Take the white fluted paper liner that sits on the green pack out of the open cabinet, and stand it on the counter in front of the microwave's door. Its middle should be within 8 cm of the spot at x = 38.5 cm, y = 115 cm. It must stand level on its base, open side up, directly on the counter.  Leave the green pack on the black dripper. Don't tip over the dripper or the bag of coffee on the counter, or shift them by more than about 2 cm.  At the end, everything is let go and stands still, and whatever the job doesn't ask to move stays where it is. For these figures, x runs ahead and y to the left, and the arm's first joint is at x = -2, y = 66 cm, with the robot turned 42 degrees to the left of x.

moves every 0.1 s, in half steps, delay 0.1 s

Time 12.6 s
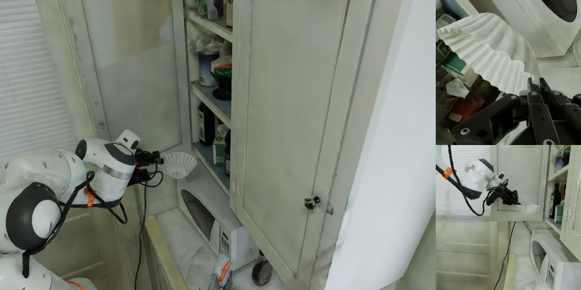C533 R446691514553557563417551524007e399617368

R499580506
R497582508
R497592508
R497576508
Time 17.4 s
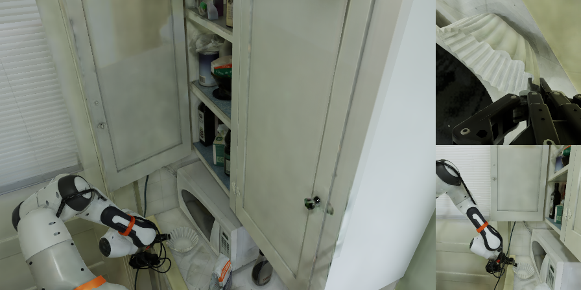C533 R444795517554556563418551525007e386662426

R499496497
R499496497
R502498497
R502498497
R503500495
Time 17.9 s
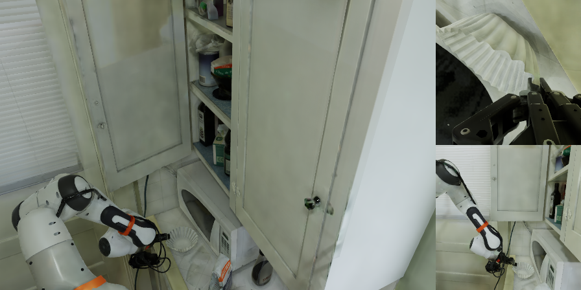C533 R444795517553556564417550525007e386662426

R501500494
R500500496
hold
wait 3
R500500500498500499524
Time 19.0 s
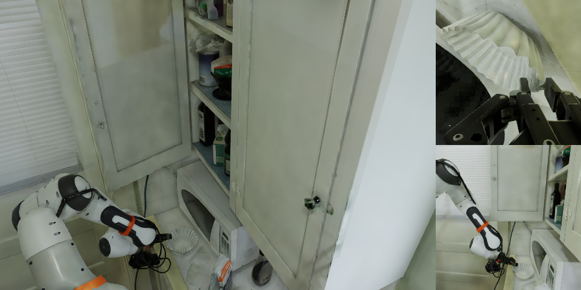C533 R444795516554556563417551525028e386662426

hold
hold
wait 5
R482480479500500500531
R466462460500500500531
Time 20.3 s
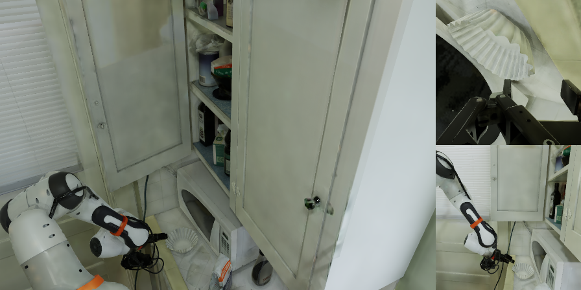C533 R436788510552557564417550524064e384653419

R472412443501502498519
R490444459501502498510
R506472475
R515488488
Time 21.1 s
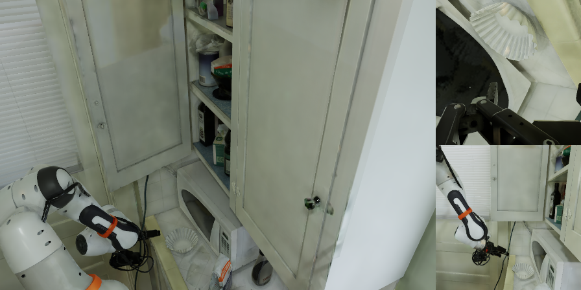C533 R431775502553556564417550524088e385640408

hold
hold
hold
hold
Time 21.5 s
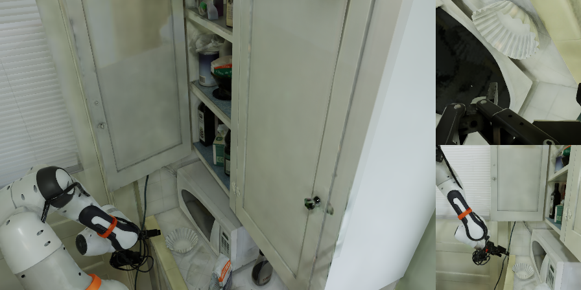C533 R432774502553556564417551525088e385640407

hold
hold
hold
hold
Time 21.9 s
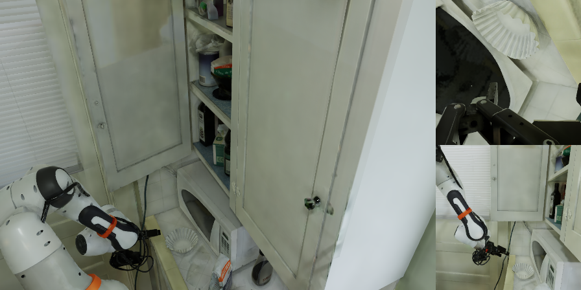C533 R432774502553556564417551525088e385640407

hold
hold
hold
hold
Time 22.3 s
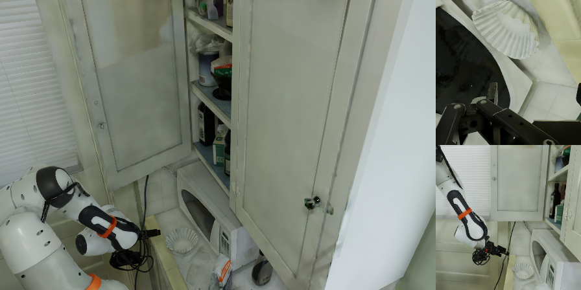C533 R432774502553556564417551525088e385640407

hold
hold
hold
hold
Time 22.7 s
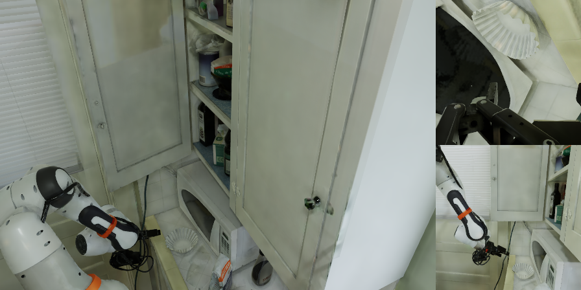C533 R432774502553556564417551525088e385640407

done
